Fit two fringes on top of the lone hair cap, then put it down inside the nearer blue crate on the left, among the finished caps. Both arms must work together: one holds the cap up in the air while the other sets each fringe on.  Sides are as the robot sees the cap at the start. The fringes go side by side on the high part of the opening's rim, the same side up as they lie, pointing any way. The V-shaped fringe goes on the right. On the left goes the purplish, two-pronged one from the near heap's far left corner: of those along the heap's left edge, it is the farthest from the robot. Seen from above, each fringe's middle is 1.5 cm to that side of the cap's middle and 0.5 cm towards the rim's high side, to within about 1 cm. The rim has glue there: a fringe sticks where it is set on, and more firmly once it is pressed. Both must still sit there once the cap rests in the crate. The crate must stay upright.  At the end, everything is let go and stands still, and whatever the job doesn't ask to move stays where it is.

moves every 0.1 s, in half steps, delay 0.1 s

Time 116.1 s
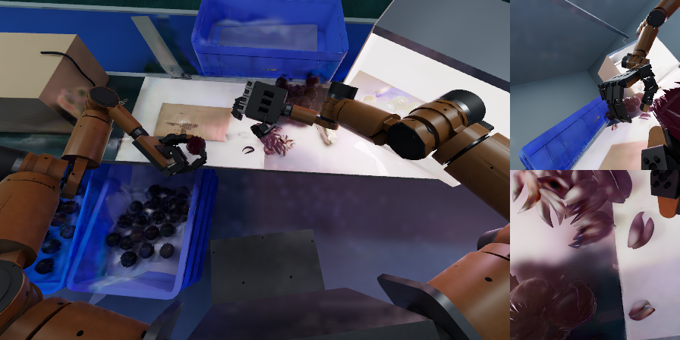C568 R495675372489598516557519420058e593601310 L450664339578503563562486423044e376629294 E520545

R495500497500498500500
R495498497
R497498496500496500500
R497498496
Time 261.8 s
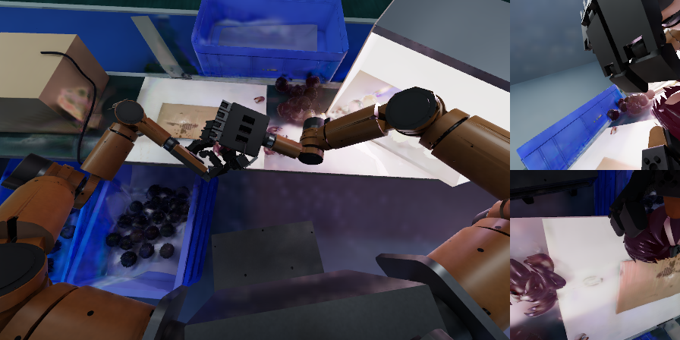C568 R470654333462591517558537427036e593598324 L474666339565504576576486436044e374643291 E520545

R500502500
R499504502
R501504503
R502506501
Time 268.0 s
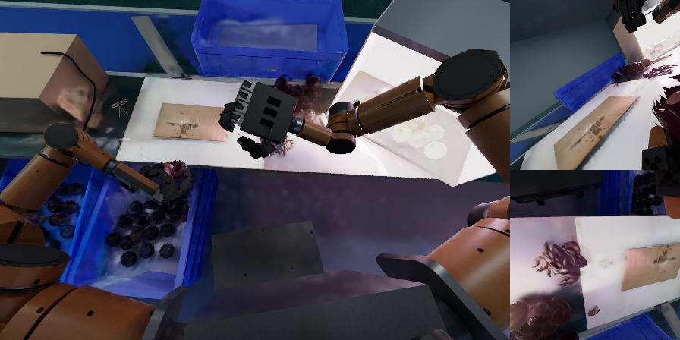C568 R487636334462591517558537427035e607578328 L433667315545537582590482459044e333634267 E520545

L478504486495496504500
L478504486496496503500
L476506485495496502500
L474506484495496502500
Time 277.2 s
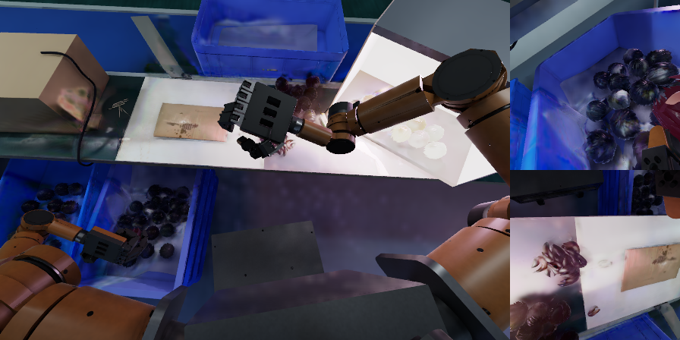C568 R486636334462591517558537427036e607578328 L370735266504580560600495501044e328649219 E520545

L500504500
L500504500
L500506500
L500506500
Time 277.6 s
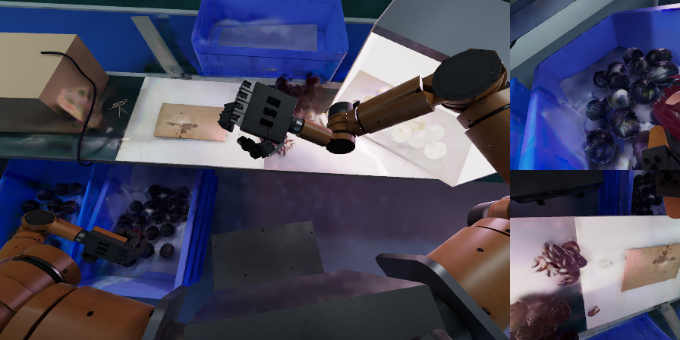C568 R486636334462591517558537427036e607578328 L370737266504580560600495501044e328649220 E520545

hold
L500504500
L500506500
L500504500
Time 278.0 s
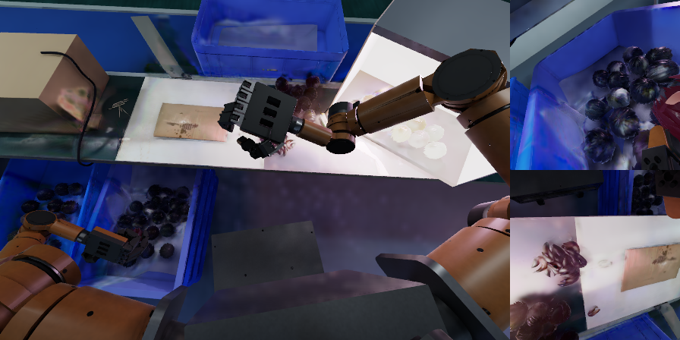C568 R486636334462591517558537427036e607578328 L370738266504580560600495501044e328650220 E520545

hold
hold
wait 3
L500502500
L498504499
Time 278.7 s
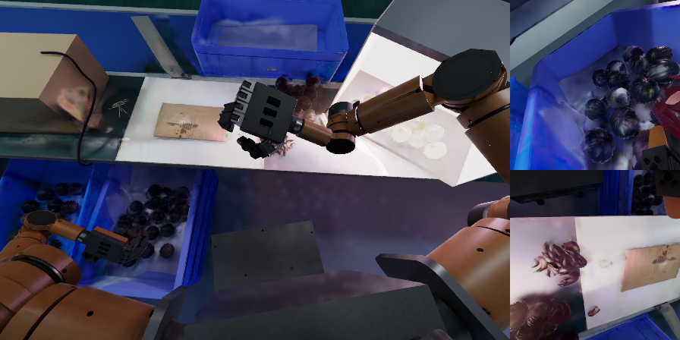C568 R486636334462591517558537427036e607578328 L370738266504580560600495501044e328650220 E520545

L499504497
L499504497
L498504499
L498504499
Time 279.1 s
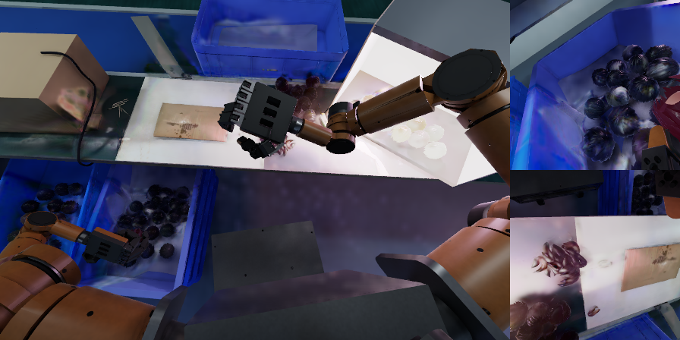C568 R486636334462591517558537427036e607578328 L370739265504580560600495501044e329650220 E520545

L499504497
L499504497
L498504499
L498504499
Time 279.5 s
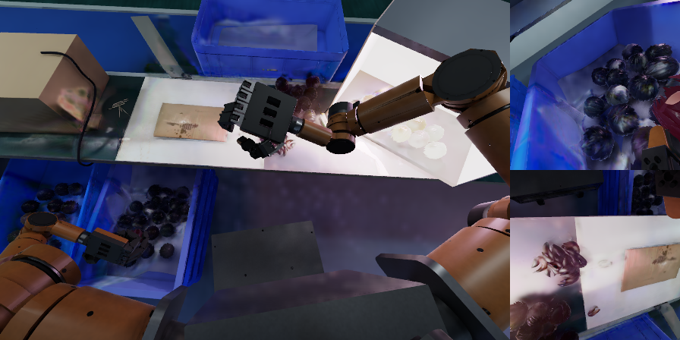C568 R486636334462591517558537427036e607578328 L370740265504580560600495501044e329650220 E520545

L499504497
L499504497
L498504499502502501500
L498506499
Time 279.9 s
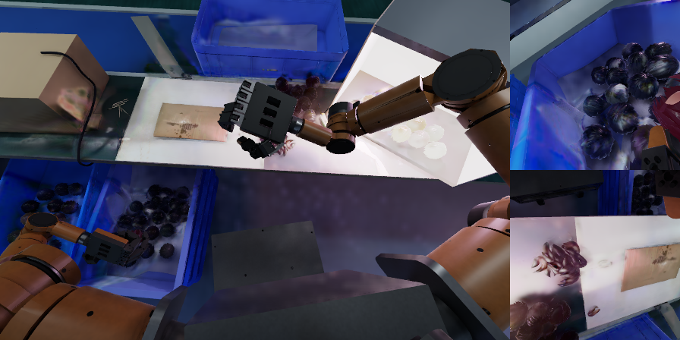C568 R486636334462591517558537427036e607578328 L369740265504579561600495500044e329651220 E520545

L499506497
L499504497
L499504497
L498504499
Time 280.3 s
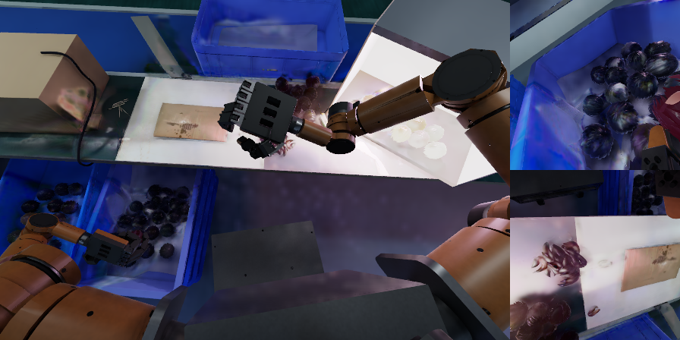C568 R486636334462591517558537427036e607578328 L369741264504579561600495500044e329651220 E520545

L498504499
L499504497
L499504497
L498504499
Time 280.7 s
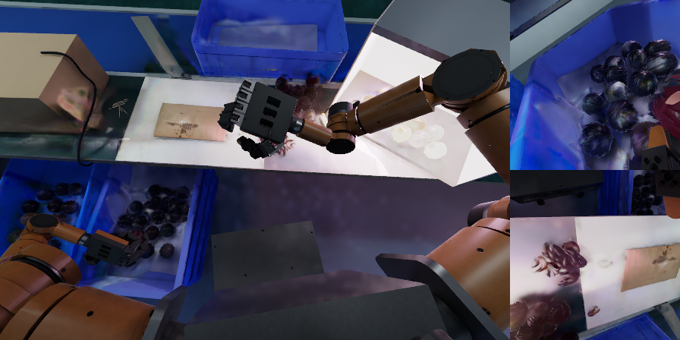C568 R486636334462591517558537427036e607578328 L369742264504579561600495500044e330651220 E520545

L498504499
L500504500
L501506498
L499506497
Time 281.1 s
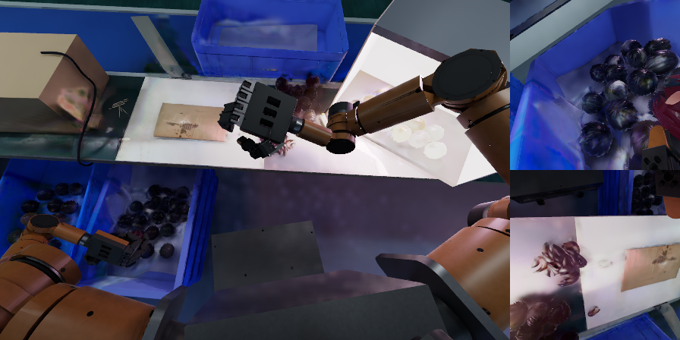C568 R486636334462591517558537427036e607578328 L369743263504579561600495500044e330652221 E520545

L498504499
L498504499
L498504499
hold
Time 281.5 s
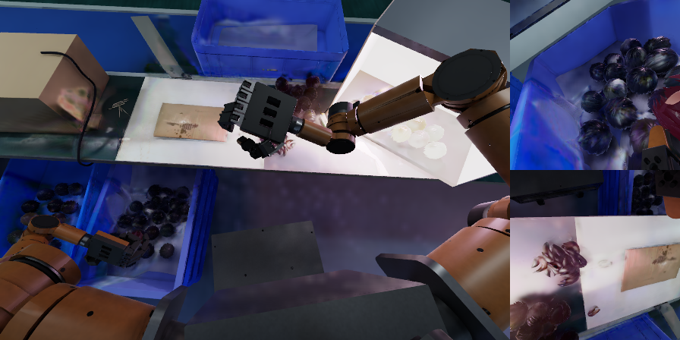C568 R486636334462591517558537427036e607578328 L368744263504579561600495500044e330652221 E520545

L501504498
L501506498
L500504500
L500504500
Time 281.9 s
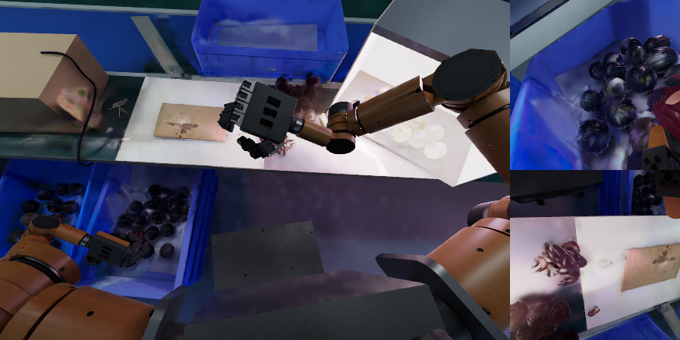C568 R486636334462591517558537427036e607578328 L368745263504579561600495500044e331652221 E520545

L500506500
L500504500
L500504500
L500506500
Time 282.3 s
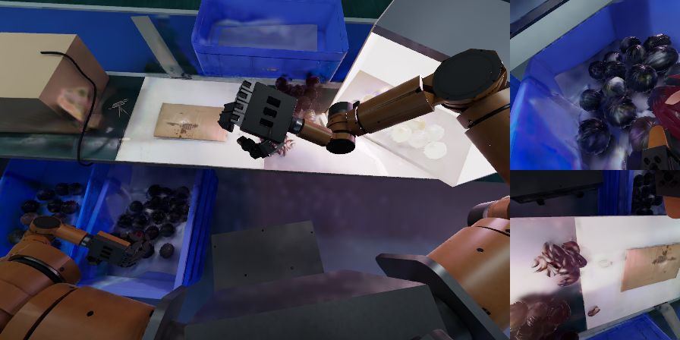C568 R486636334462591517558537427036e607578328 L368746263504579561600495500044e331653222 E520545

L500504500
L500504500
L500506500
L500504500
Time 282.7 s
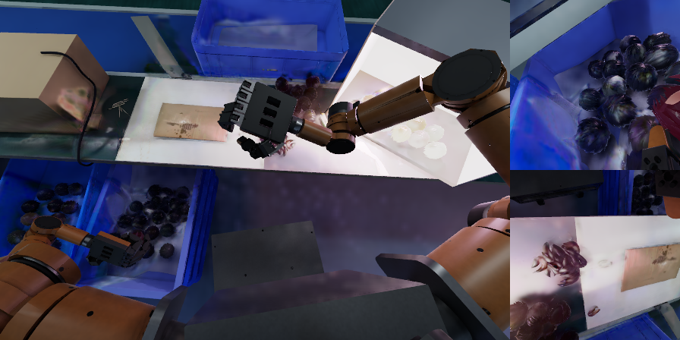C568 R486636334462591517558537427036e607578328 L368747263504579561600495500044e332654222 E520545

L500504500
L500506500
L500506500
L500504500
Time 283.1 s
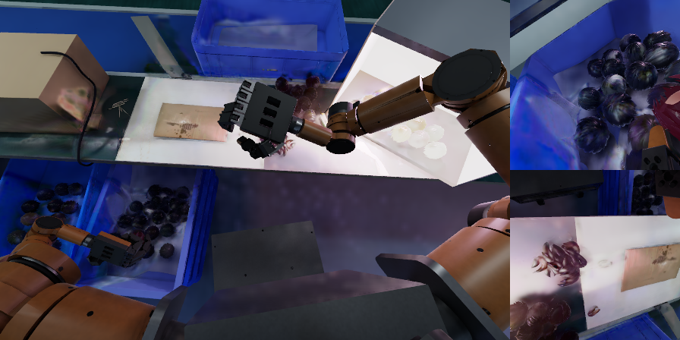C568 R486636334462591517558537427036e607578328 L368748263504579561600495500044e332654222 E520545

hold
L500502500
L500504500
L500506500
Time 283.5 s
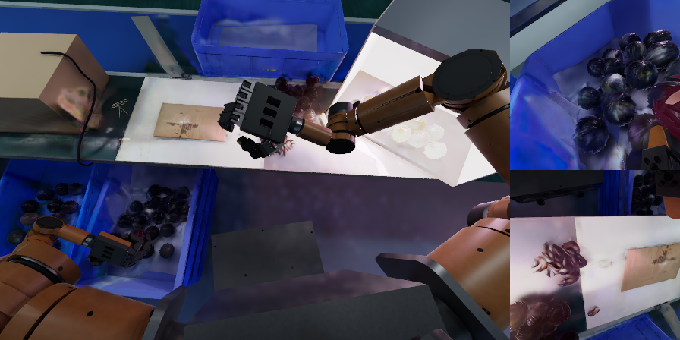C568 R486636334462591517558537427036e607578328 L368748263504579561600495500044e332655223 E520545

L500506500
L500504500
hold
L500504500
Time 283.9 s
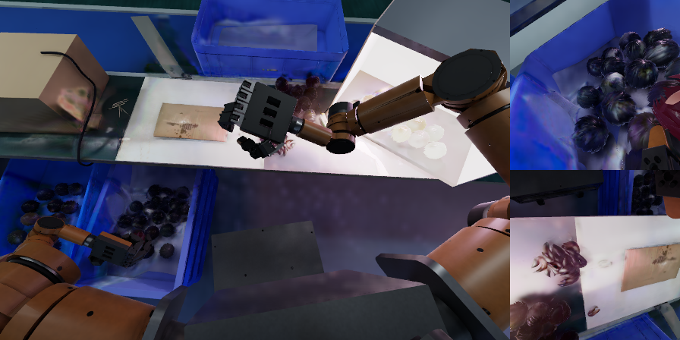C568 R486636334462591517558537427036e607578328 L368749263504579561600495500044e333655223 E520545

L500506500
L500504500
L500504500
hold
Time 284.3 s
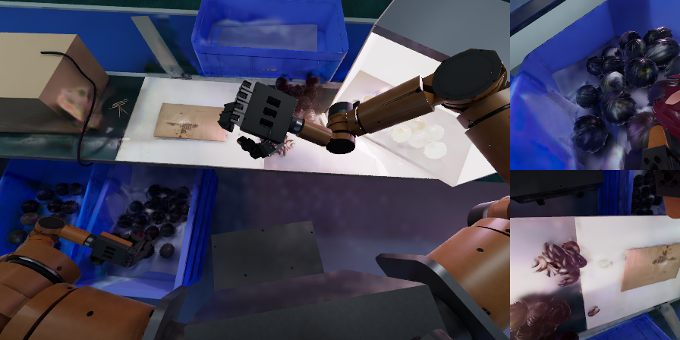C568 R486636334462591517558537427036e607578328 L368750263504579561600495500044e333655224 E520545

L500500500
hold
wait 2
L497500501500500500540
L496498500500500500540
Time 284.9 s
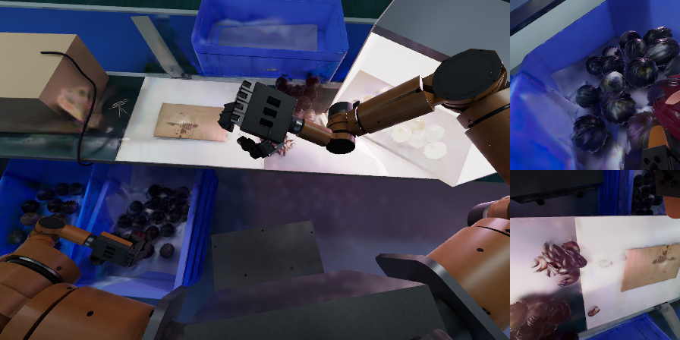C568 R486636334462591517558537427036e607578328 L368750263504579561600495500070e333655224 E520545

L494498499500500500515
L494498499
L496492495
L496488491
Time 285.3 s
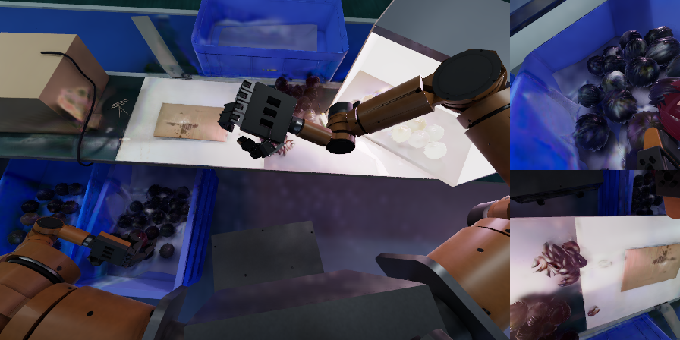C568 R486636334462591517558537427036e607578328 L367749262504579561600495500086e332654223 E520545

L497482485
L499476481
L499468472
L497460467
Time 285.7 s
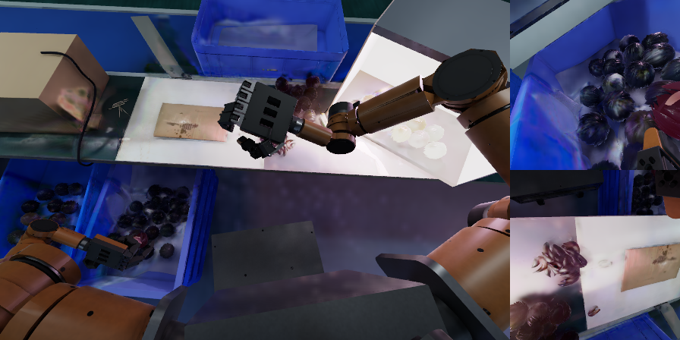C568 R487636334462591517558537427036e607578328 L367744259504579561600495500086e329650218 E520545

L491448470
L482438477
L475428487
L469420495
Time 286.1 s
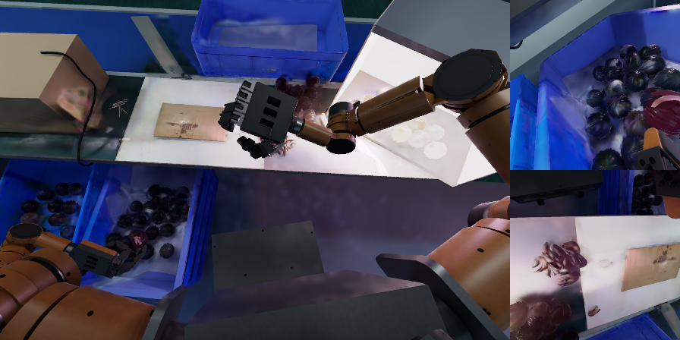C568 R486636334462591517558537427036e607578328 L363730255504579561600495500086e324641210 E520545

L466420496
L468420497
L483456498
L496492498
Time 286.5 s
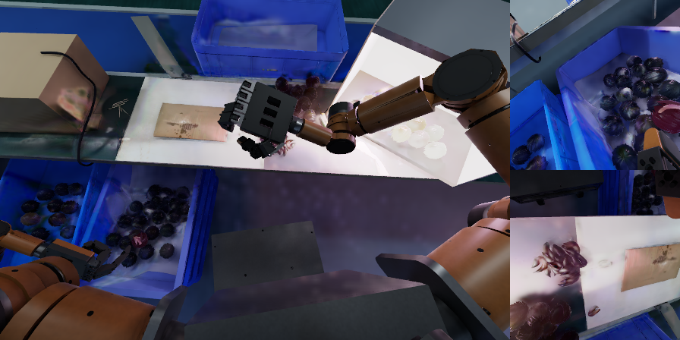C568 R486636334462591517558537427036e607578328 L357715254504579561600495500086e321634207 E520545

hold
hold
hold
hold
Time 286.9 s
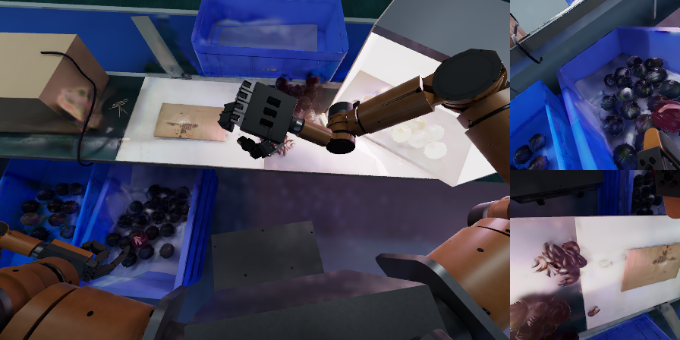C568 R486636334462591517558537427036e607578328 L357715254504579561600495500086e321634206 E520545

hold
hold
hold
hold
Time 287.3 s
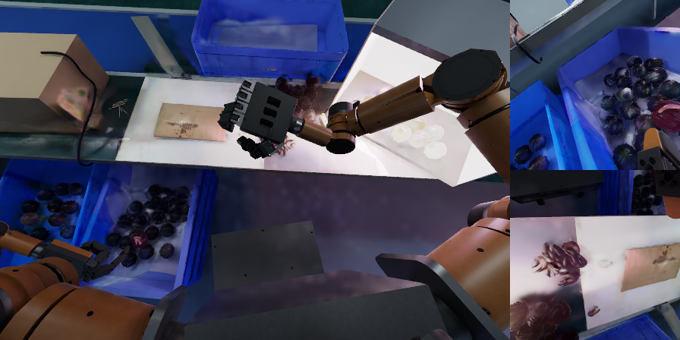C568 R486636334462591517558537427036e607578328 L357715254504579561600495500086e321634206 E520545

hold
hold
hold
hold
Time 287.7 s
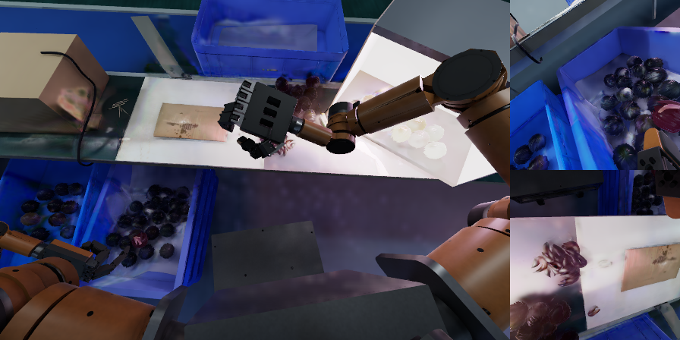C568 R486636334462591517558537427036e607578328 L357715254504579561600495500086e321634206 E520545

done
